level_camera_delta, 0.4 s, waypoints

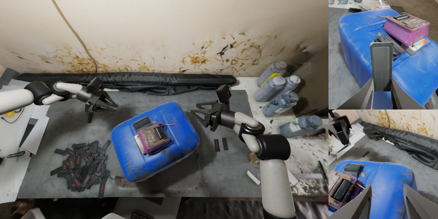R 117 485 232, -79 38 49, 60 33 72, 42. L -205 529 259, 86 42 -28, -21 -21 -95, 21. Base. Camera 822, 0 90 43, 100 0 0

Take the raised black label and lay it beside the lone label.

R419474514530485514501 L565467520499506474490 B500500500
